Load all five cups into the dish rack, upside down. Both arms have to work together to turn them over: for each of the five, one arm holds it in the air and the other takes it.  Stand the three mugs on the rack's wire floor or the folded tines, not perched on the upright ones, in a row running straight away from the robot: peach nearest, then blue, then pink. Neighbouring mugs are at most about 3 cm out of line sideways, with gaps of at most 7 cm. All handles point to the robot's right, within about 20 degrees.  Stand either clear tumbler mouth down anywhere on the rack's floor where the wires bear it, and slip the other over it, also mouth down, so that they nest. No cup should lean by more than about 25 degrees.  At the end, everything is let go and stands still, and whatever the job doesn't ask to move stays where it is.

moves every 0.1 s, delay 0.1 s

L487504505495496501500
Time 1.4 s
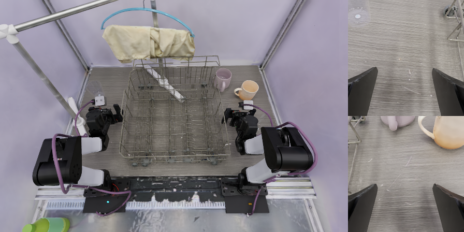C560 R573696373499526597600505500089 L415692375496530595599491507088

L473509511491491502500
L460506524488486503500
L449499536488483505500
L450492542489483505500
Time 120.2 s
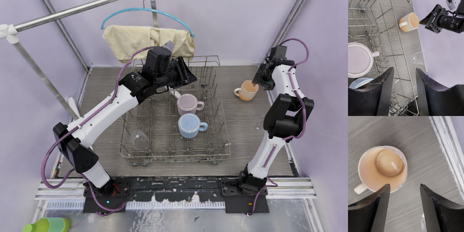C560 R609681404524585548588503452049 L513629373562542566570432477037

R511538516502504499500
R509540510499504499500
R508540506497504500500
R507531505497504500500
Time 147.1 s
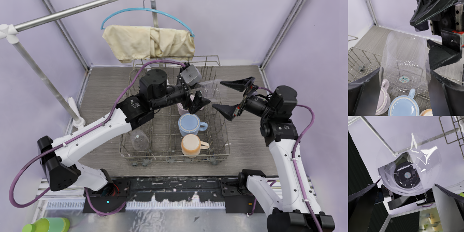C560 R536619344419507558482591463088 L524619348591509539539506408068

R523501482498499501500 L486514496499500510490
R523499486498501501500 L477527493498500518490
R514499490 L460538488497500527490
R507498493 L447542484497500532490
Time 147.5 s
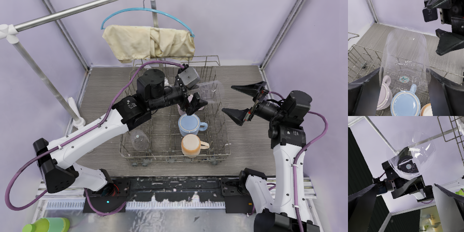C560 R544619341421507560480591463088 L520622346590518539537511408068

R500496494 L435543480496500537490
R500495495 L427545477496501539490
R500495497 L422547476495501541490
R501494498 L418551476495501543490
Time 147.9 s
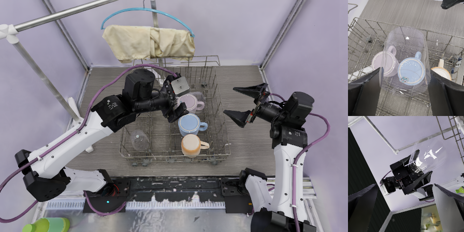C560 R544620339419508558481590461088 L502627340582542538532521408068

R501494499 L416550475494502544490
R501495499 L416548474493503544490
R501496500 L419543474492504542490
L422539475491504540490
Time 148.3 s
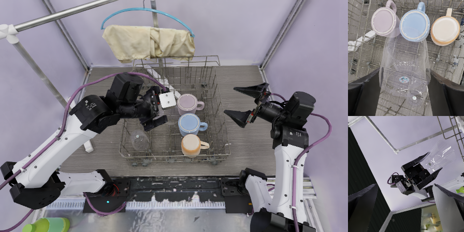C560 R544619339419507559481590462088 L480636334564568536522529407068

L430535477491504537490
L436532479490504535490
L446529482490505531490
L454527485490505529490
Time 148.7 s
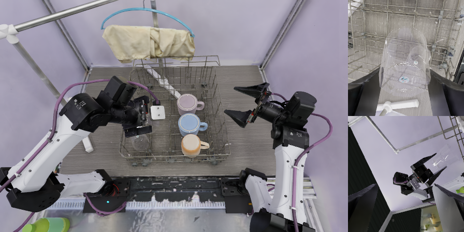C560 R544618339420507559481591462088 L464642330545584531510530405068

L465526490491504524490
L473526494491503521490
L480531495491501516490
L484537494491500513490
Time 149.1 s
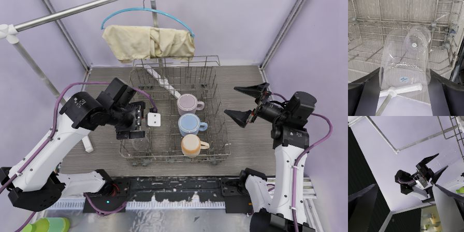C560 R544618339420507559481591462088 L459645329535590528502529404068

L486535492491499512490
L488527493493499510490
L490515496495499507490
L491513496495499506490
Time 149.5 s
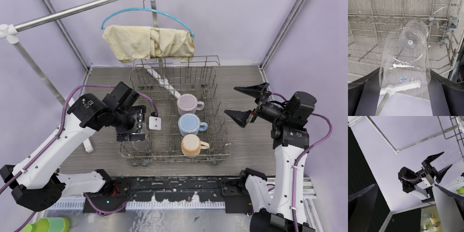C560 R544618339420507559481591462088 L457650328531592525501526404068

L491514494494499507490
L490515494494499507490
L491514494494499507490
L492512495495499506490
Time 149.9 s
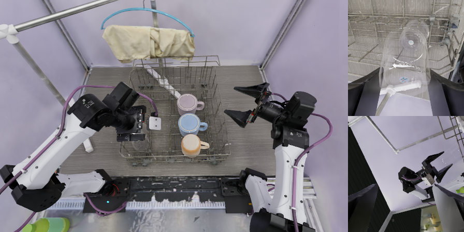C560 R544618339420507559481591462088 L457652328529593524500525403068

L494507496496499505490
L496504497497499503490
L497502498
hold
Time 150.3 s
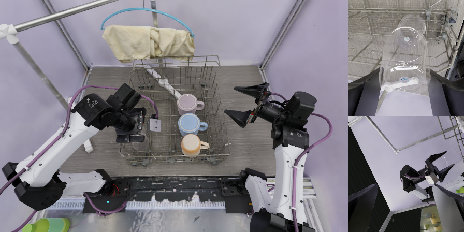C560 R544618339420507559481591462088 L455654327525595521500522402068

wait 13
L501502500
L501505501
L500506501
L500509501501500500490
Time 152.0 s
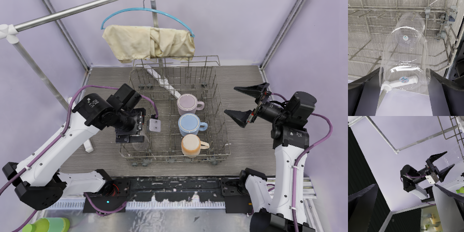C560 R544618339420507559481591462088 L455655327524595520500521402068

L500509501
L500507502
L500506502502500500490
L501506503
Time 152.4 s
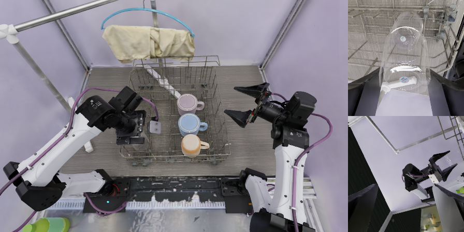C560 R544618339420507559481591462088 L454657327523595519500520402068

L500507503
L500508504
L500507505
L500505505503500500490
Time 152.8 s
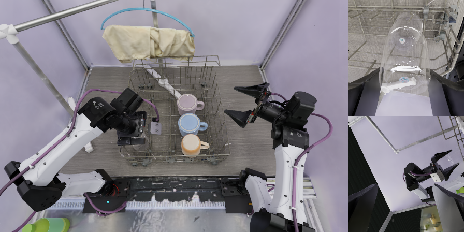C560 R544618339420507559481591462088 L454660327523596519500519402068

L500505506503500500490
L500506506503500500490
L499506506
L499507506
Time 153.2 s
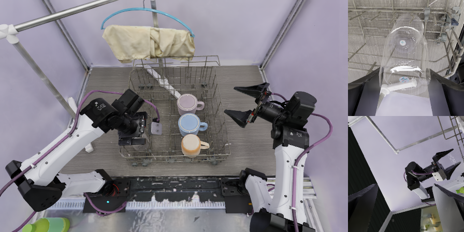C560 R544618339420507559481591462088 L455662327523596519500519402068

L499506507503500500490
L499505506503500499490
L499506506503501499490
L499507506503501499490
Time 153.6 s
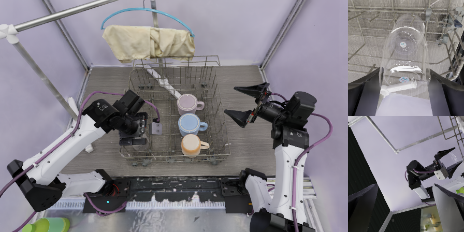C560 R544618339420507559481591462088 L454664328522596519501520402068

L500505505
L501504506500501500490
L501503506498501499490
L501503506496501499490
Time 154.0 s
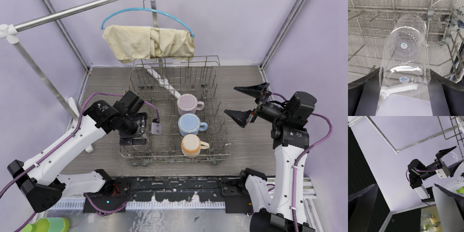C560 R544618339420507559481591462088 L454666329522596519501520402068

L502504506494502499490
L503502505493502499490
L504500504493502499490
L504498503493502498490
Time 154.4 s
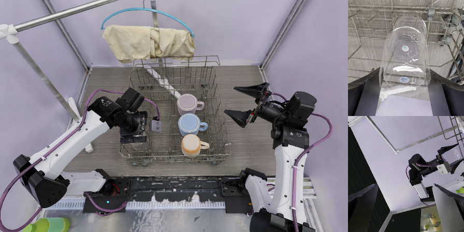C560 R544618339420507559481591462088 L454668331521597513502513401068

L503499502492502498490
L502500501493502498490
L502503501494503498490
L503503500495503498490
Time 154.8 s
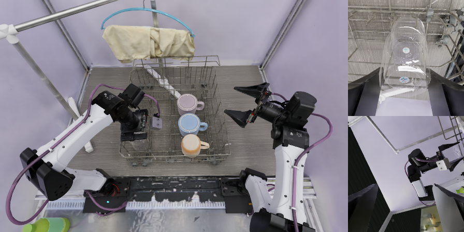C560 R544618339420507559481591462088 L454670332522597507502506400068

L503504499496503499490
L502506499497502499490
L502506499498502499490
L502507498
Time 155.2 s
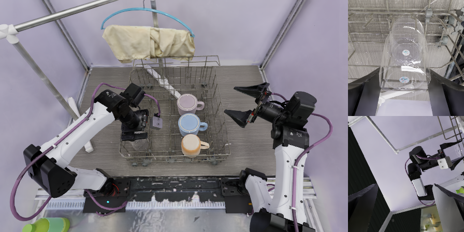C560 R544618339420507559481591462088 L454671333522597504502504400068

L502510498
L502511499
L502512499
L502511499
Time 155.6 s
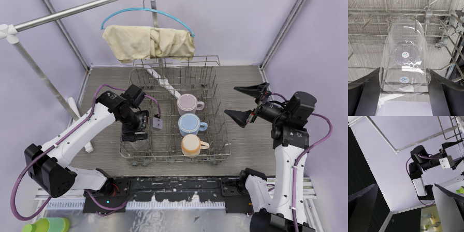C560 R544618339420507559481591462088 L454672332522598504502503400068

L502513499
L500500500500500500490
hold
hold
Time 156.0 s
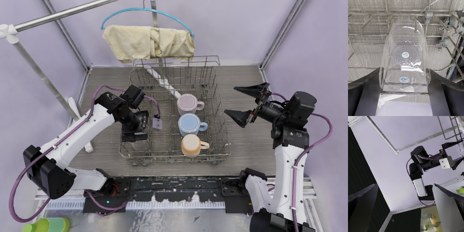C560 R544618339420507559481591462088 L454672332523597505502505400068

hold
L500500500500500500521
L500500500500500500521
L500500500500500500521
hold
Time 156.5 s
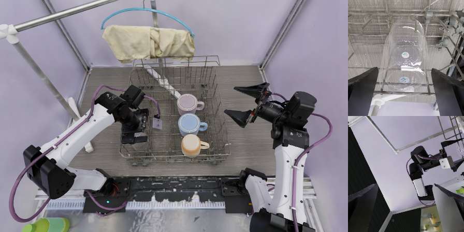C560 R544618339420507559481591462088 L454673332522597505502504400088

L499499498499500500500
L498499496498500501500
L494489494
L491479493497501501500
L492466498501500499500
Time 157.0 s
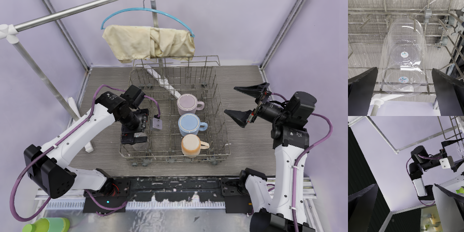C560 R544618339420507559481591462088 L453671332522598504502503400088

L493460502505500497500
L496464505509499495500
L497468508512499493500
L496471507513498492500
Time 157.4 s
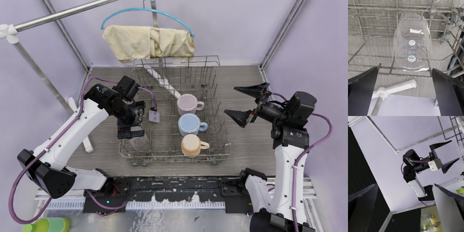C560 R544618339420507559481591462088 L452661335526596511504511401088

L496470508514498492500
L498472508514499492500
L500474508513499493500
L501482506509500495500
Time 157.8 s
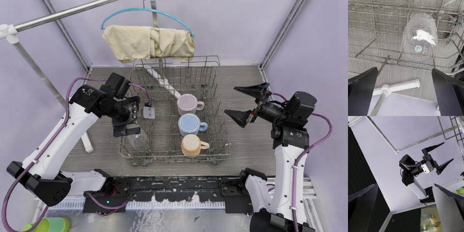C560 R544618339420507559481591462088 L450654336531593522508520402088

L502487506507501496500
L502491505505501497500
L502493504504501498500
L502493503504501498500
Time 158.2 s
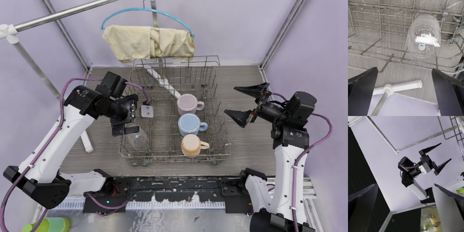C560 R544618339420507559481591462088 L450652337532592524509523403088

L502493503504501498500
L502494503504501498500
L502495502503501498500
L501496501
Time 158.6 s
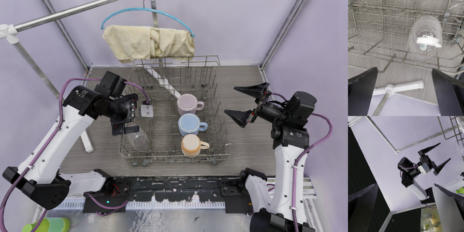C560 R544618339420507559481591462088 L451651338533591527509525404088

L501498500
hold
hold
hold
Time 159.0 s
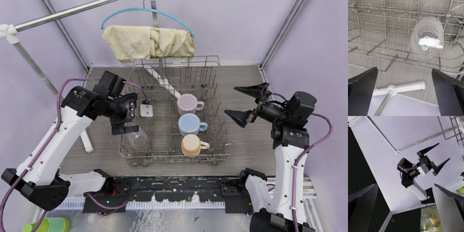C560 R544618339420507559481591462088 L451650338534590528508526404088

hold
hold
hold
hold
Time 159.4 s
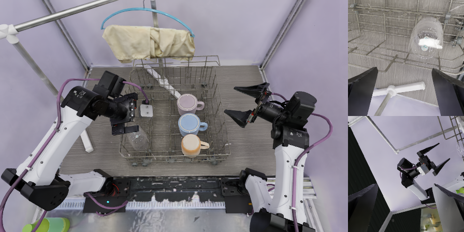C560 R544618339420507559481591462088 L451650338534590527508526404088

hold
hold
hold
hold
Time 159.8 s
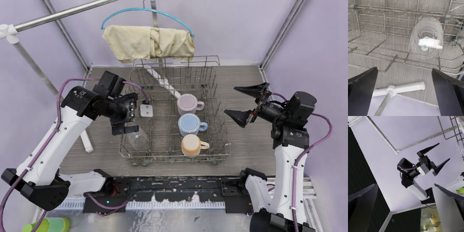C560 R544618339420507559481591462088 L451650338534590527508526404088

hold
hold
hold
hold
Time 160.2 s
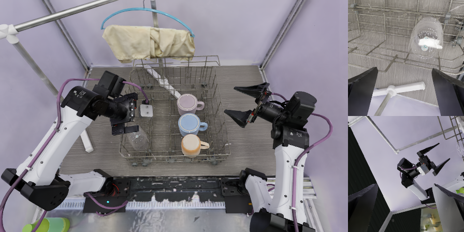C560 R544618339420507559481591462088 L451650338534590527508526404088

done
